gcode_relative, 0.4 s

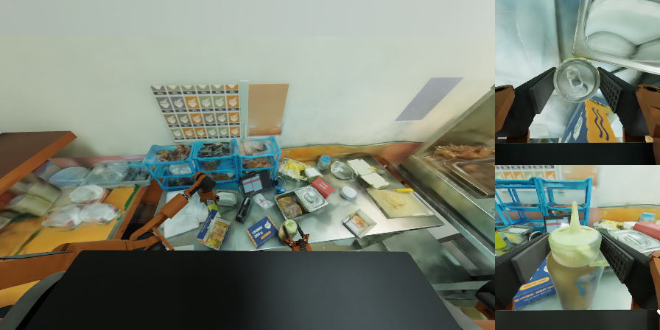R 326 -236 201, 96 17 -22, 17 -98 0, 63. L 505 234 109, 8 1 -100, 11 -99 0, 52. Base. Camera 56 -1 961, 69 0 -73, 0 -100 1

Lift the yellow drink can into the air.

T1 G91 G1 X0.5 Y-0.3 Z-2.9 A0.2 B0.1 C0.0 S22.2
T2 G91 G1 X0.0 Y0.0 Z0.0 A0.0 B0.0 C0.0 S11.1
